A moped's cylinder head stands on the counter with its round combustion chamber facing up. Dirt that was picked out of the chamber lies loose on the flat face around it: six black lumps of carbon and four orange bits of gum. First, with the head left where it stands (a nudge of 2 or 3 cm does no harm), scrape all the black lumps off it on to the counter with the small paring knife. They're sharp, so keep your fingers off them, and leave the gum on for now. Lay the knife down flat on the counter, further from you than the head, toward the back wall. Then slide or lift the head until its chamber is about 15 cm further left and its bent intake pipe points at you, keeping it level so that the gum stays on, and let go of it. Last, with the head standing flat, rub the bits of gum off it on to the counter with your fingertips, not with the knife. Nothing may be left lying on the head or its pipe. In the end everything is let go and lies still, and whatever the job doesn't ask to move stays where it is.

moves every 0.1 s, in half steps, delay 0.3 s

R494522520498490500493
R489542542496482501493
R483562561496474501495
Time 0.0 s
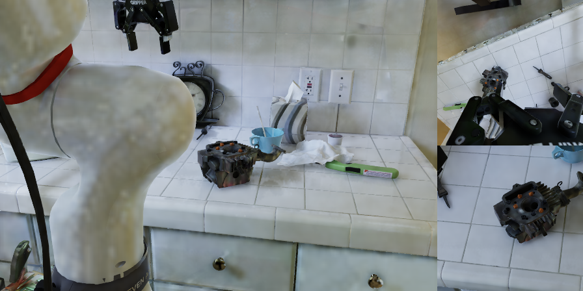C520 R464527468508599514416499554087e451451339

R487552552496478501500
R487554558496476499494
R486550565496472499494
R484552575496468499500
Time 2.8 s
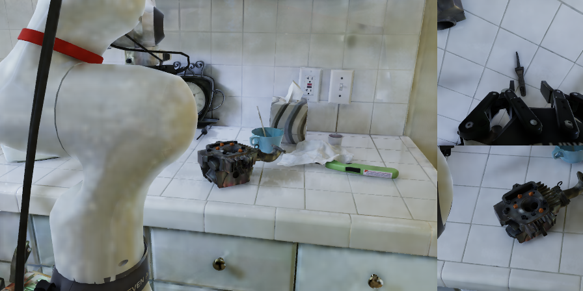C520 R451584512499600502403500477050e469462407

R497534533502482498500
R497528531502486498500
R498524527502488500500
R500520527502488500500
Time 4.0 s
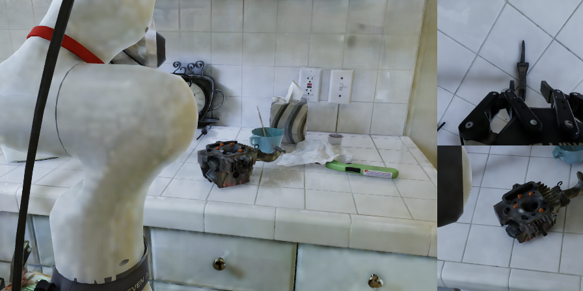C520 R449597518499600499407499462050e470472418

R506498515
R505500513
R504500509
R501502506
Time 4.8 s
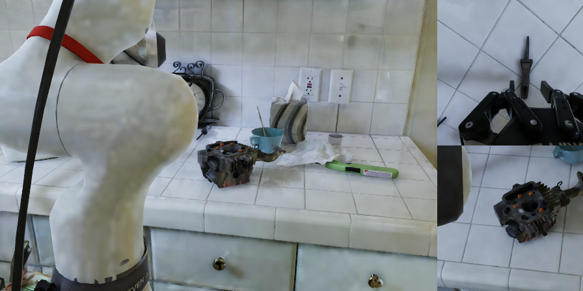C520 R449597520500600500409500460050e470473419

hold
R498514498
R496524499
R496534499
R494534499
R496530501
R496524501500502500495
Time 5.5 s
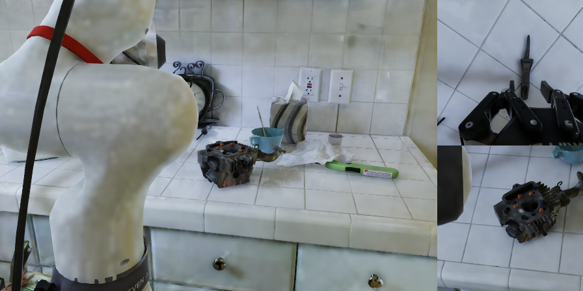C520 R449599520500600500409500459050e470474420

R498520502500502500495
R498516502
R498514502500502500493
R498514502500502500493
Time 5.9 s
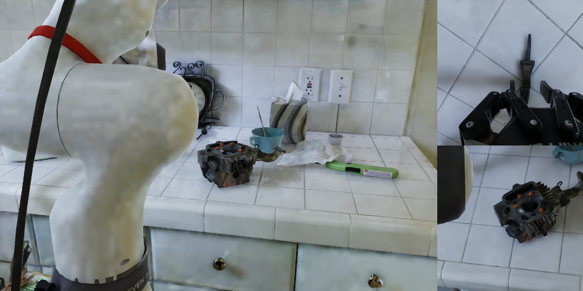C520 R449604520500600500409500458047e470476422

R498510500500502500495
R498506500
hold
hold
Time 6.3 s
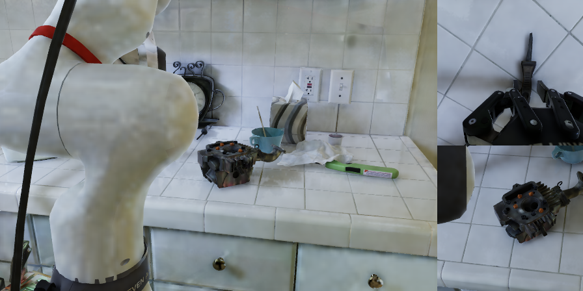C520 R449606520500600500409500458038e470477423

hold
R500500500500504500462
R500500500500504500462
R500500500500504500465
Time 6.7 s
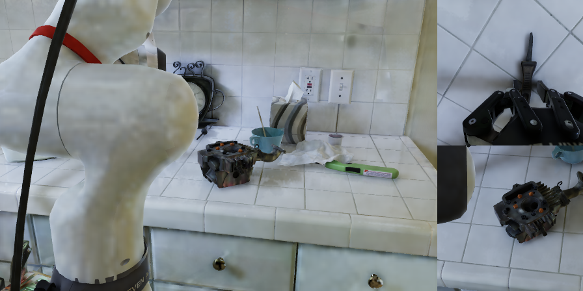C520 R448606520500600500409500458038e470477423

R500500500500502500475
R500500500500502500480
R500500500500500500480
R500500500500500500480
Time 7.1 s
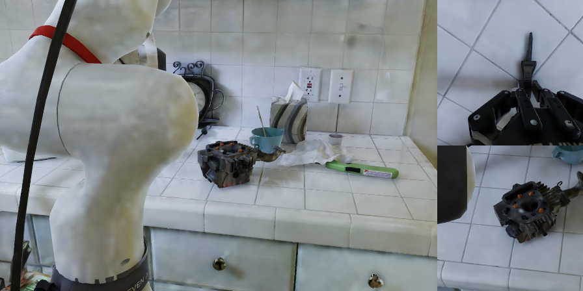C520 R448606520500600500409500459021e470477423

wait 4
R502480500
R504462499500504500490
R523422493502514502490
R539386483504524501490
R554358469505532503490
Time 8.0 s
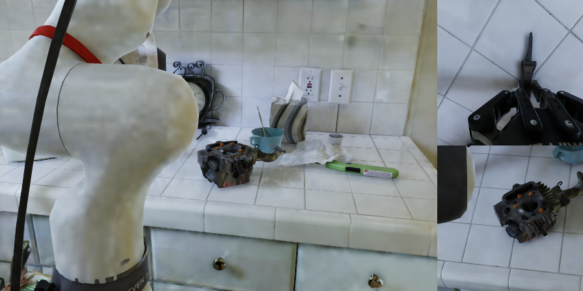C520 R448606521500600500409500459021e470477422

R560346456503536503490
R572356438503540505490
R580370430503542505490
R587410425503540503490
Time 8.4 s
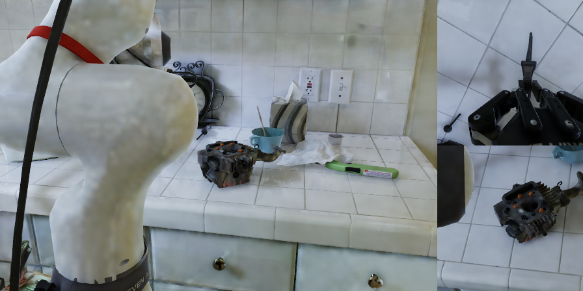C520 R454593525500600506405502470021e471471417

R589444424503536503490
R584470427501532504490
R581488434503528503490
R581496442505528503490
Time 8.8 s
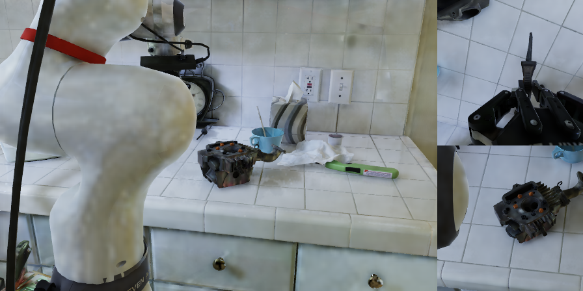C520 R467574522501599511401502490021e472462406

R582500446505526503490
R582502446507526503490
R583500448507526503490
R581498449507526503490
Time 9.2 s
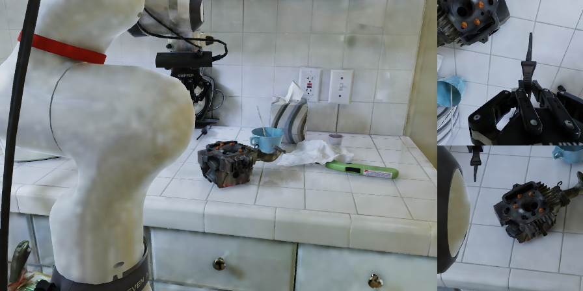C520 R482572516503599512400502504021e473458400

R581496449507526505490
R579496449507526505490
R575496450507526505490
R550496458505520503490
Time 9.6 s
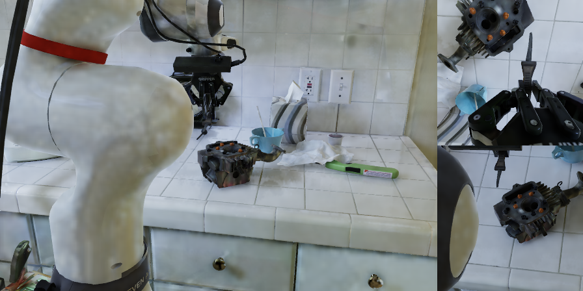C520 R496574512505599514402503517021e476457397

R538496460505516503490
R529496465505514503490
R527496467505514503490
R525496468505512503490
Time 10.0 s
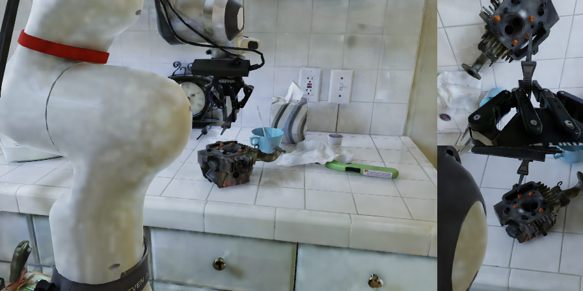C520 R509574508507598516404502528021e478457395

R521494468503510503490
R516494470503508503490
R510494473503508503490
R508494473503508503490
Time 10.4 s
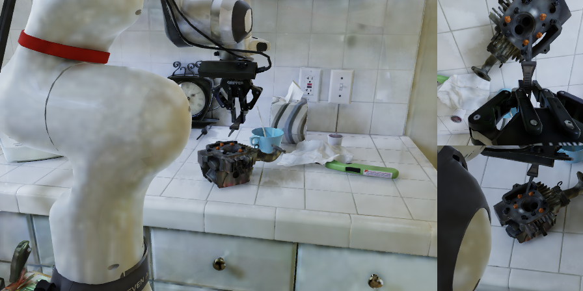C520 R515575506509598518406502534021e478457395

R508494473503508505490
R508494473503508505490
R504494474503506503490
R499494476
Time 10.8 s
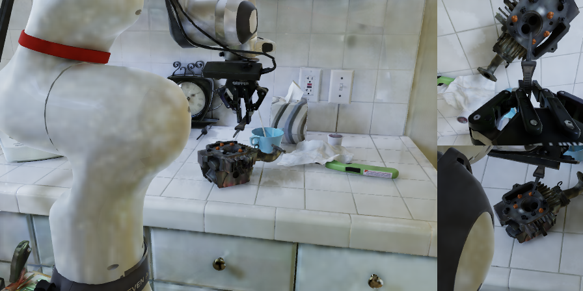C520 R518575506509598518407502537021e479457394

R493494477
R491494477
R491494477
R493494479
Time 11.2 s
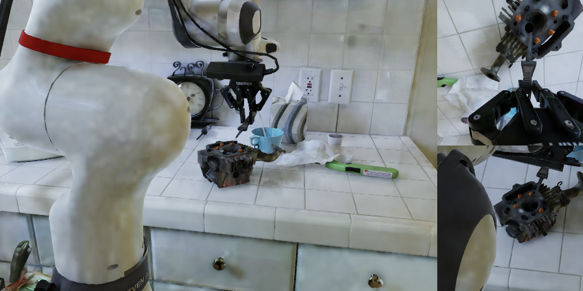C520 R520575505509598519408502539021e479456394

R494494485
R496496491
R498500498
hold
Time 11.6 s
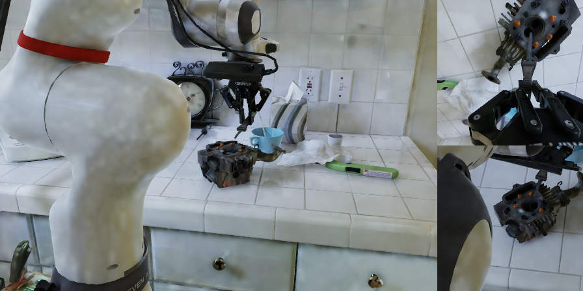C520 R519574503509598519408501540021e479456393

R499504504
R501504504
R501502504
R501502504
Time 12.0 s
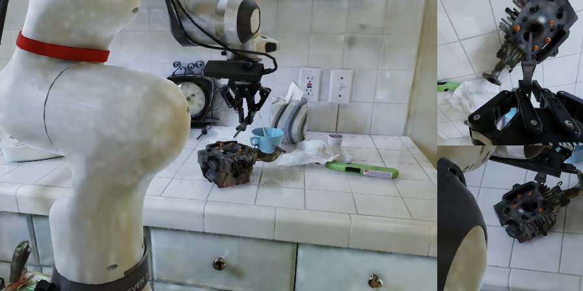C520 R519574502509598519409500540021e478455391

R501502504
R501502504
R501502504
R501502504
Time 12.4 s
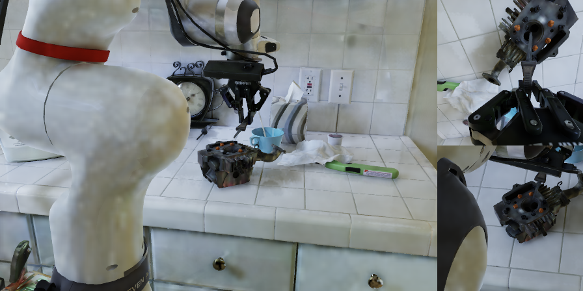C520 R519574502509598519408500540021e478455391

R501502504
R501502504
R501502506
R501502504
R501500504
R501498504
R501498504
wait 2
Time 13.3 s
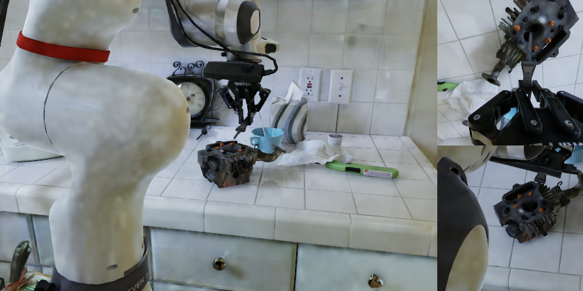C520 R519574502508598519408500539021e478455392

hold
hold
hold
R504510507498498500490
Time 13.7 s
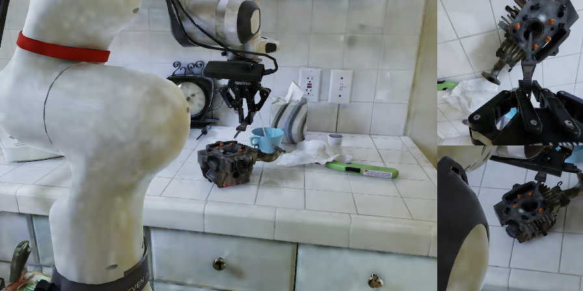C520 R519574502508598519408500539021e479455392

R507518513
R510524518498496500490
R509528514
R509526510
R507522505
R507514503
R508510500
